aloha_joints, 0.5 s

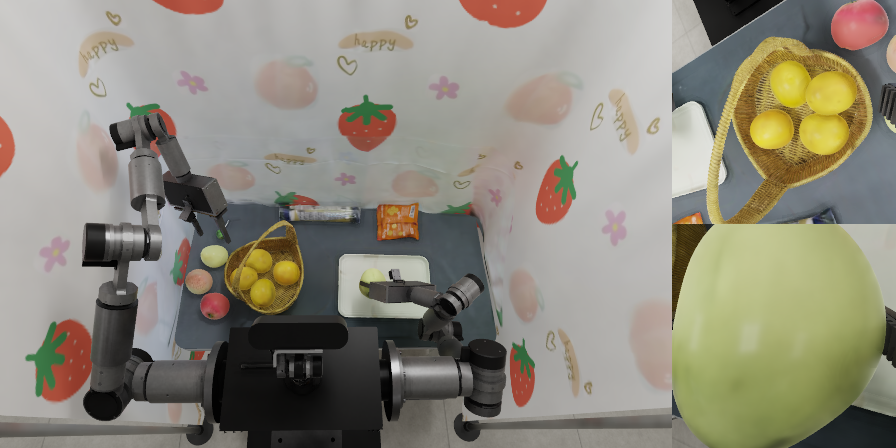R joints 129 -91 -83 -138 43 143 33, 286 -186 179, 43 44 -78, 15 -89 -42, 73. L joints 139 -103 -57 -52 -37 -114 43, 357 246 365, -40 -20 -90, 39 85 -36, 91. Camera -94 -43 1296, 46 -3 -89, -2 -100 2
[2.425, -1.794, -0.993, -0.901, -0.651, -1.988, 0.743, 0.99, 2.260, -1.583, -1.451, -2.401, 0.751, 2.495, 0.581, 0.79]

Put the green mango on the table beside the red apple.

[2.456, -1.827, -1.009, -0.784, -1.035, -1.978, -0.158, 1.00, 2.353, -1.715, -1.478, -2.108, 0.800, 2.194, 0.562, 0.35]
